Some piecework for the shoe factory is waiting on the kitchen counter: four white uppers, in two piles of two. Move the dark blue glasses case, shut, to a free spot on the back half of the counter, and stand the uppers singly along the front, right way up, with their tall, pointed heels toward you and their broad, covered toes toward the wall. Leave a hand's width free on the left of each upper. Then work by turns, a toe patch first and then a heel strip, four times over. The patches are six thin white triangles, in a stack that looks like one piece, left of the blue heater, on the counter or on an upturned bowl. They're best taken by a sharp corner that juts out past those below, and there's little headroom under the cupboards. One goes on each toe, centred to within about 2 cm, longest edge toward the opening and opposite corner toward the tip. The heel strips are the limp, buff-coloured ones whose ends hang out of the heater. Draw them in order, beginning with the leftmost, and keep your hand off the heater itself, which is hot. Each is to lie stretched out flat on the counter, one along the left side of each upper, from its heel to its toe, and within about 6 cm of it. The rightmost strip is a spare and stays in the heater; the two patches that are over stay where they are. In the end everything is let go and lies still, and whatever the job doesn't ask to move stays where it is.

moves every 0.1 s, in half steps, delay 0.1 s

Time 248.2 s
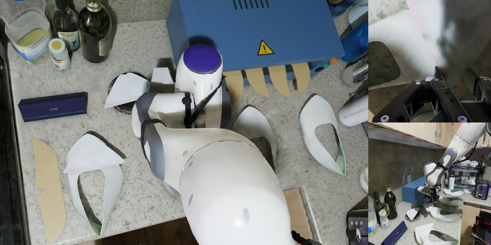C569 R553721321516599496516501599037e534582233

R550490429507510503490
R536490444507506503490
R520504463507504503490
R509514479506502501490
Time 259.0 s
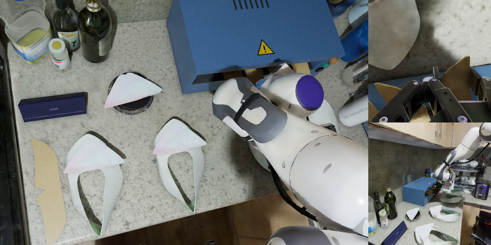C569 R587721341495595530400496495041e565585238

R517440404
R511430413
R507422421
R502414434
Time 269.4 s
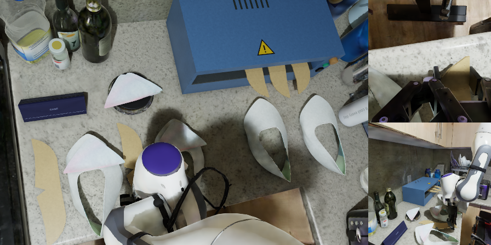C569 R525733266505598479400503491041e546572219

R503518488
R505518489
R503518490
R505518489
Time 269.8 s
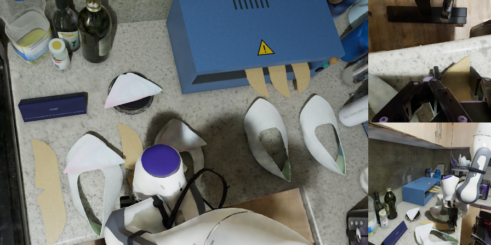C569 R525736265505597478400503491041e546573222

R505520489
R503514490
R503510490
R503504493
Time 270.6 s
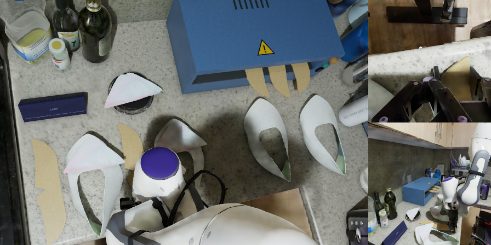C569 R525738264506597478400504492041e546575224

R503500493
R501500494
R501500494
R502500496
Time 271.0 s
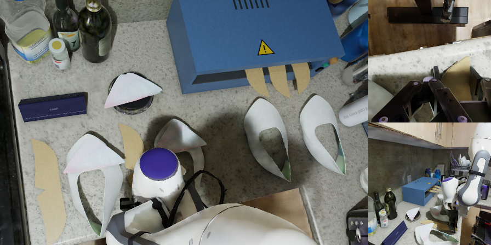C569 R525738264506597478400505493041e546575224

hold
hold
hold
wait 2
R500498500500500500514
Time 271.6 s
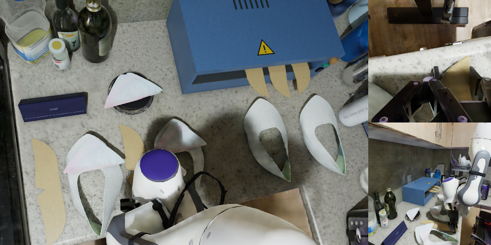C569 R526738263506597478400505493041e546575224

R500498500500500500510
R500498500500500500510
hold
hold
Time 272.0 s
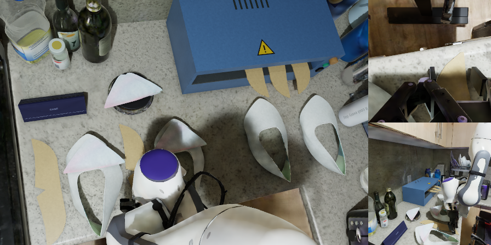C569 R526738263506597478400505493051e546575224

hold
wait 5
R500468500
R500440500
R504414499
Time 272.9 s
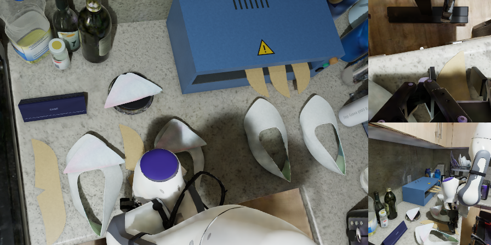C569 R526736264506598479400505493051e546573220

R508398497498498501500
R524396500498494504481
R538402502499492506481
R556418506499490508485
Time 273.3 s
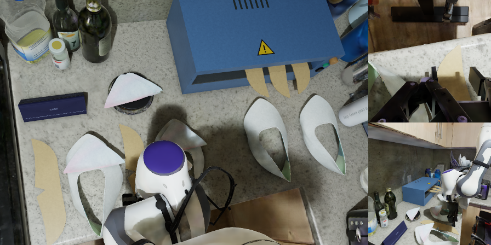C569 R528723266507598480400505492037e547568209

R570432511498488511495
R579450517499488513500
R584462521498486514500
R585476523498486514500
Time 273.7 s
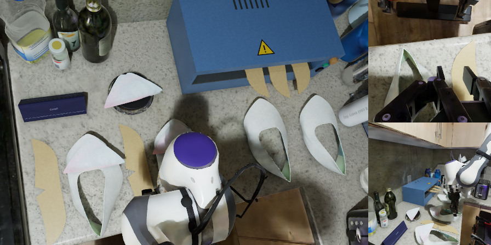C569 R539714270505598482401502486031e549566199

R585484525498486514500
R583490529498484514500
R582494535498484514500
R584498538498484514500
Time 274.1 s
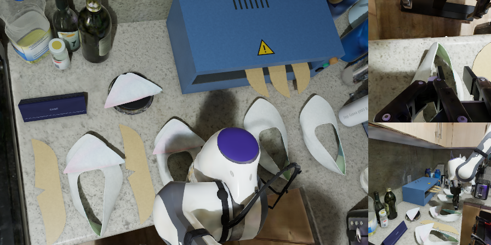C569 R552712273501599484402498480031e552565198

R585502540498484514500
R586506541498482514500
R587510543498482514500
R586510544496484515500
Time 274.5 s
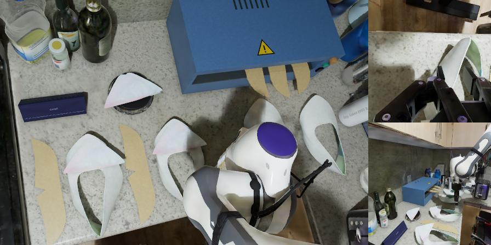C569 R566710278498599486404494472031e555566200

R586512544496484515500
R585512547498484514500
R585512547498484514500
R585514547498484514500
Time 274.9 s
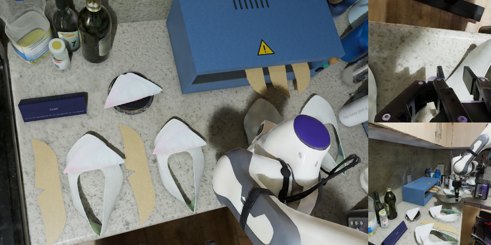C569 R579710283496599487407491465031e558567205

R588514548499484516500
R588516548499484516500
R589518549499484516500
R589522549499482516500
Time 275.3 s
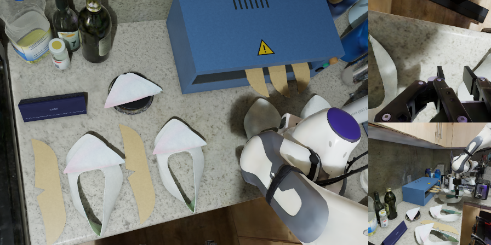C569 R592710288492599488410488458031e562569211

R588526550502482516500
R583532547500484514500
R572534542500486514500
R561534537499488513500
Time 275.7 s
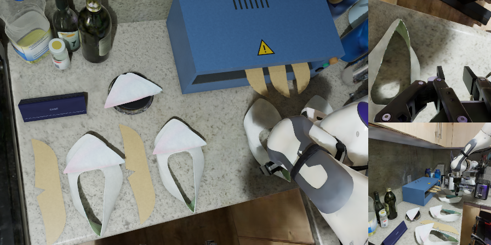C569 R605711293490599489414485451031e566573218

R539530531499492513500
R530528528498492511500
R525526524500494510500
R524526523500494510500
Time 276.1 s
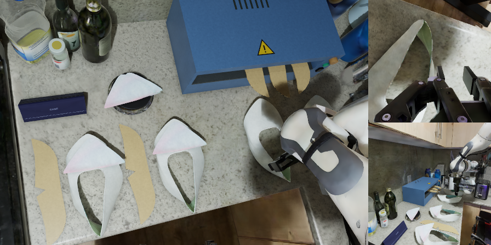C569 R610714296488599488416484448031e569576222

R523524518500494510500
R522524516500494510500
R520524518500496510500
R519524516500496510500
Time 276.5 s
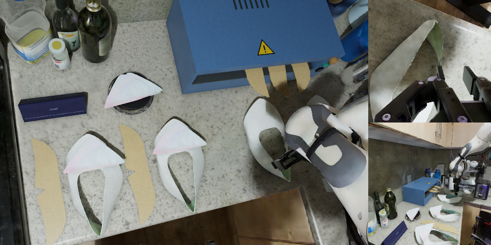C569 R613715297488599489417483447031e571577225

R517524517500496510500
R513520515500496510500
R507518513500496510500
R503516510500498510500
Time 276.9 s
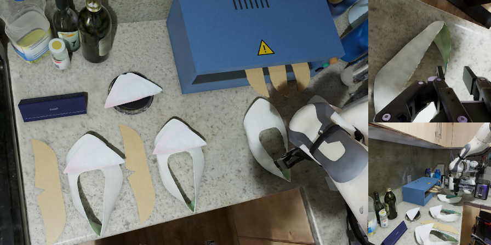C569 R615716298487598488418483446031e572578226

R501516509501498509500
R501514509500498507500
R501514509500498507500
R500514507500498507500
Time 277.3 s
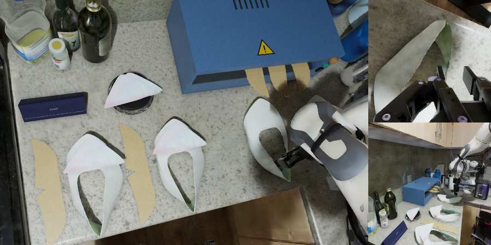C569 R615717299486598489418482445031e573579227

R500512507
R501506504
R498502504
R497498502
